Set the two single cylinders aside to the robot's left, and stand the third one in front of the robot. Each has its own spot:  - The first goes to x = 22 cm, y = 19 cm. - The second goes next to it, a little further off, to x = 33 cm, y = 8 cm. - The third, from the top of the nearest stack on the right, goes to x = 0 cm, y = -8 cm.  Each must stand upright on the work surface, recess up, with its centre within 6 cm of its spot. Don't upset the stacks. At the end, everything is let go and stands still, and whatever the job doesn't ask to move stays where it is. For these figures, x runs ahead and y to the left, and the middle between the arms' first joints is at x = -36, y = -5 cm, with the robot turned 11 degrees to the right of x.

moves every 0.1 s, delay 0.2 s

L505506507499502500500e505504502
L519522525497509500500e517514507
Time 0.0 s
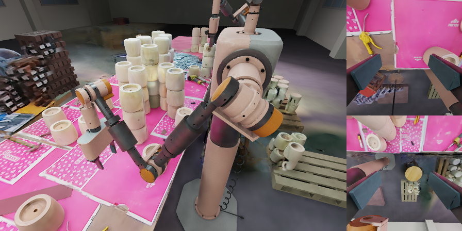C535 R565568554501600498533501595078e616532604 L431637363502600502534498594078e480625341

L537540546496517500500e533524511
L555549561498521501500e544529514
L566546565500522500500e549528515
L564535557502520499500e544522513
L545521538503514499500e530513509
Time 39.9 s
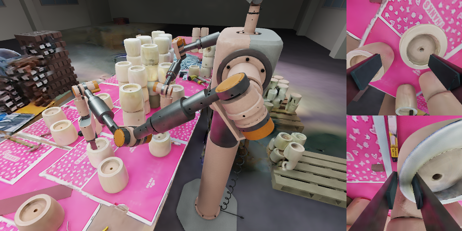C535 R481674450484598508463501407027e510573520 L396655405499600500466500594078e458596353

hold
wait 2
R501490500500500500509
R500480500500500500509
R499463500500500500531e499492508
R499451500500500500529e498487510
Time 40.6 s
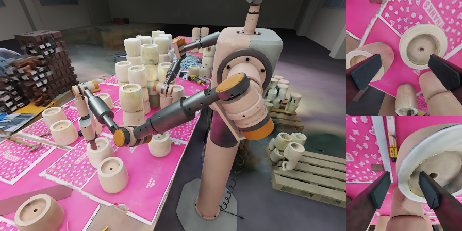C535 R481671449483598507463500407048e510572521 L396655405499600500466500594078e458596353

R499469499499500500510
R499491500
hold
hold
hold
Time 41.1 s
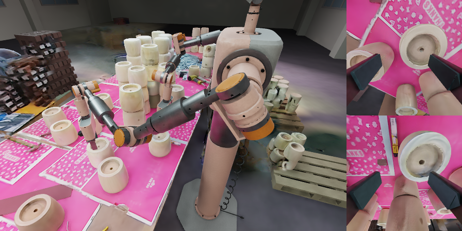C535 R481657449483598507463500407078e509568523 L396655405499600500466500594078e458596353

hold
hold
hold
hold
hold
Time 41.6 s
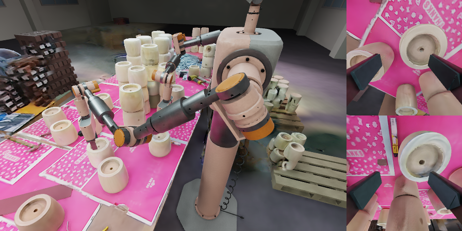C535 R481657449483598507463500407078e509568523 L396655405499600500466500594078e458596353

hold
hold
hold
hold
hold
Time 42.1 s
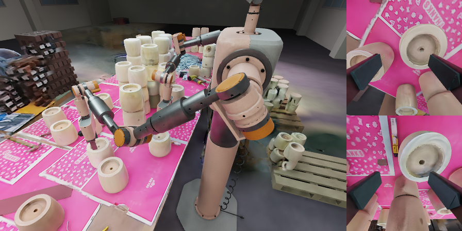C535 R481657449484598507463500407078e509568523 L396655405499600500466500594078e458596353

done
